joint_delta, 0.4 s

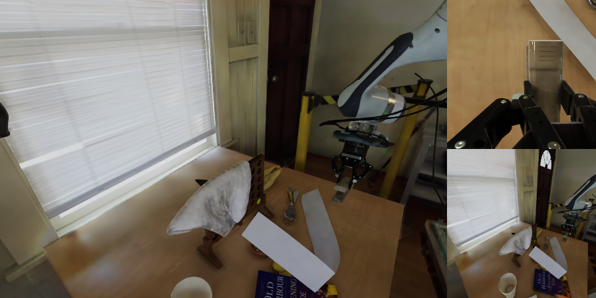R joints -38 13 -7 -138 33 131 35, 348 -244 93, 11 45 -89, 96 -27 -2, 34. Camera 424 521 597, 41 -79 -46, -90 -44 -6

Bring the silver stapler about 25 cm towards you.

R492547507507523532444466
